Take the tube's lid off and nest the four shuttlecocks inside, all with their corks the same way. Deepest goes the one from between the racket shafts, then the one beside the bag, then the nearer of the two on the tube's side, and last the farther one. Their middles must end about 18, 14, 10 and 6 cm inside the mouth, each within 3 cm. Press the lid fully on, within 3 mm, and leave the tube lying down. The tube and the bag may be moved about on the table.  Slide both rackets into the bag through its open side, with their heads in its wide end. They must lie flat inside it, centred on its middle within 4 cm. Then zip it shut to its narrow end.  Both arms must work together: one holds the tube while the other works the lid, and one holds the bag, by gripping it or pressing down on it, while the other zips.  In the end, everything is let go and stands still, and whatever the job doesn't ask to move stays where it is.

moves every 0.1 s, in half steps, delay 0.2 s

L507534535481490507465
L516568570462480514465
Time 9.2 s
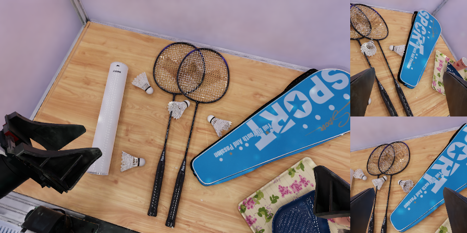C568 R566591263512521597592534482087 L459601278574505567560451437082

L522600602445470519475
L520610617440460522500
L510596617445452520500
L508572611453450518500
L509562613459446517500
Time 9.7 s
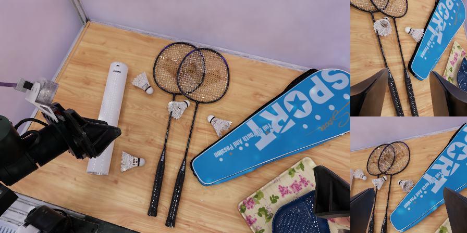C568 R566591263512521597592534482087 L465626296559544567577444469052

L511558613461444516500
L511564613461442516500
L511570613461442518500
L510574611464440520500
L512574610464438522500
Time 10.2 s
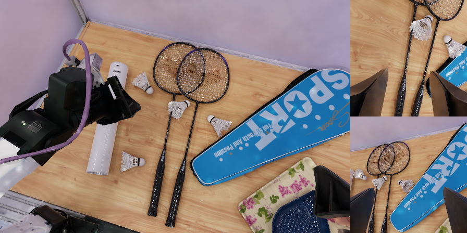C568 R566591263512521597592534482087 L469645317530573562589455511052

L511576607465436524500
L511578605465434526500
L505580600466434529500
L503584592467432533500
L490552550476450527500
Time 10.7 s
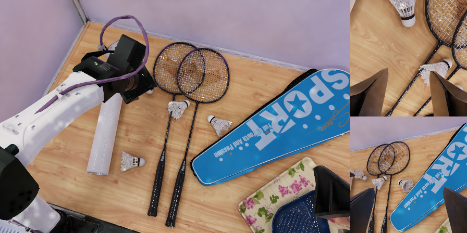C568 R566591263512521597592534482087 L476664341498588547583475550052

L479522507485466521500
L468490471489482515500
L479462483500488508500
L489458497505492505500
L492458500507494502500
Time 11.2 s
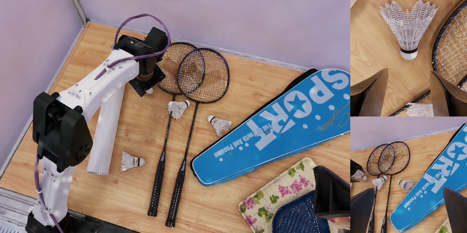C568 R566591263512521597592534482087 L475673344483592535576490564052

L494464502507496502500
L496472499
L498476501
L501476504506500498500
L503482503
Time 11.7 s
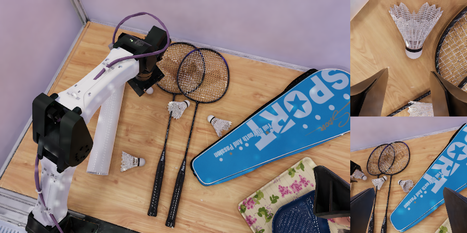C568 R566591263512521597592534482087 L474670344480591536575491566052

L503492503
hold
L502508501
L502508501
L502510501
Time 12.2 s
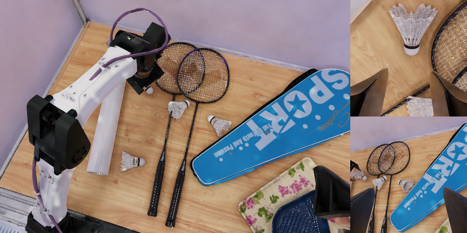C568 R566591263512521597592534482087 L474667344480590538574488566052

L502510501
L502508501
L502508501
L502508501
L502508501
L502530508497498503500
L502550514493496506500
L501550512491496506500
L495564512488494509500
L488564503486492510500
L486554502488492509500
L481552499490494509500
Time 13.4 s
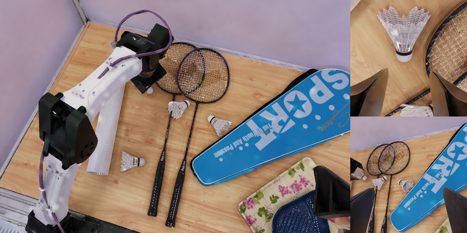C568 R566591263512521597592534482087 L476673348479591537574490567052

L479546497492494508500
L479542499493496506500
L481542499493496506500
L481546499493496506500
L479552497491496506500
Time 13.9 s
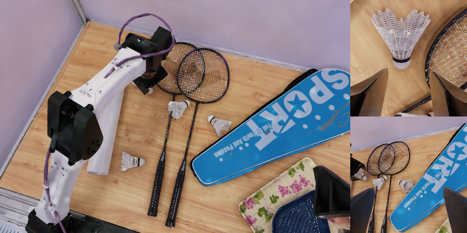C568 R566591263512521597592534482087 L477676349478591536573491567052

L474558496492496508500
L475560498490496509500
L472556497490496509500
L475546498491498506500
L477536498493498506500
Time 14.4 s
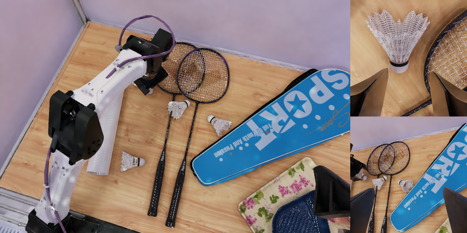C568 R566591263512521597592534482087 L477680349478591535573492568052

L479530497493498506500
L478530493493498506500
L478530493493498506500
L480528493493498506500
L484518496495498505500
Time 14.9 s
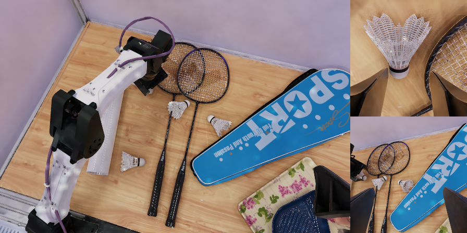C568 R566591263512521597592534482087 L476682349477591535573492568052

L493510498
L499508496
L501502496
hold
hold
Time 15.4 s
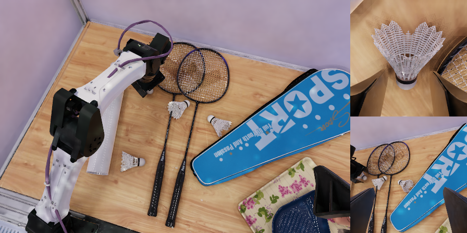C568 R566591263512521597592534482087 L474684349475591533572495569052

hold
L501498498498502501492
L499498498498500501492
L499498498498500501484
L500498500499500498484
L503496503501500498484
L503494505501500498484
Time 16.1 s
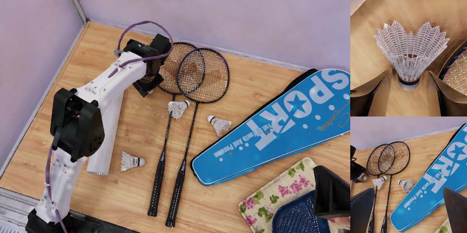C568 R566591263512521597592534482087 L473685348474591531572497569033

L505494505501502498484
L505494505501502498485
L502496501501500498485
L504498501501500498492
L502498501501500498492
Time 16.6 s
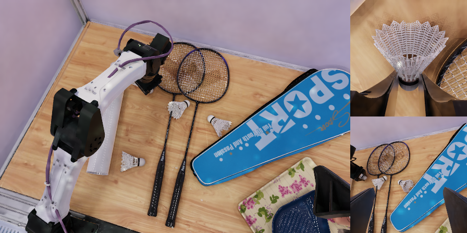C568 R566591263512521597592534482087 L473684349474591532572496569022

L505452488501500498492
L506406476
L506376461499504498490
L508352450498508499490
L506374443486534502490
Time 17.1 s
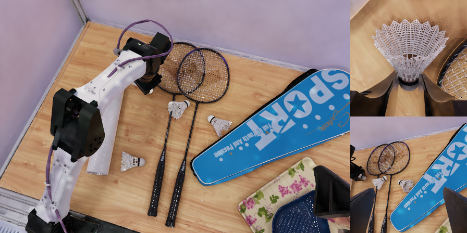C568 R566591263512521597592534482087 L473680348474591531573498569022

L503404441472560505490
L495444435463582508490
L493470434454592508490
L491496428453600508490
L494496431454604506490
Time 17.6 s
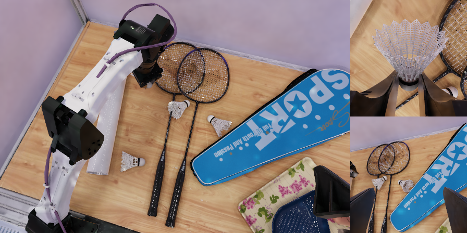C568 R566591263512521597592534482087 L474663340482595527592506538022

L495504433457606503490
L495502433459608500490
L493500434462608496490
L496488437466608490490
L498478436473608484490
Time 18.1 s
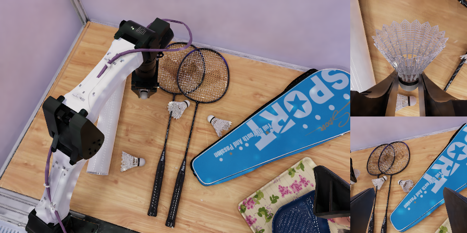C568 R566591263512521597592534482087 L472666332490599511598511483022

L503468441477608477490
L508464444482610472490
L516466450485610467490
L515474448488610464490
L515478448488610462490
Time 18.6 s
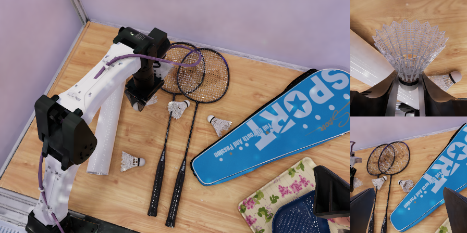C568 R566591263512521597592534482087 L469666323499600495570497429022

L515478448491610459490
L518478450495610456490
L519480447496608452490
L520482449497608449490
L523486453500606446490
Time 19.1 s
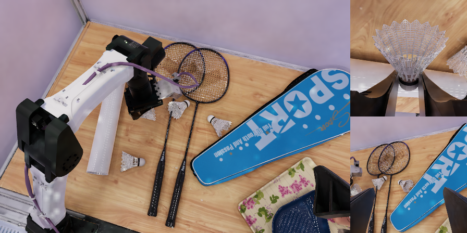C568 R566591263512521597592534482087 L468666315511598481507480402022

L521490455502604444490
L519502454502594446490
L519512454503584448490
L518554464502556458490
L519590477502534468490
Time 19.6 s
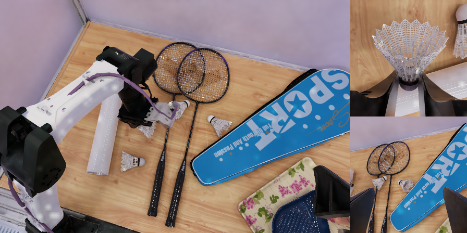C568 R566591263512521597592534482087 L469668308520593471453483413022

L520588489502516477490
L522572498503508481490
L524540504502502483490
L518526497496500486490
L513516488493500489490
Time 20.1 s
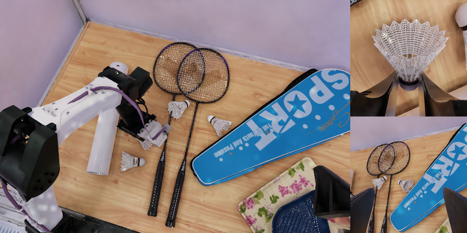C568 R566591263512521597592534482087 L470681306524592471439491421022

L510512481490498492490
L507512478488498493490
L504512476488498493490
L503510479488498495490
L502506485493498496490
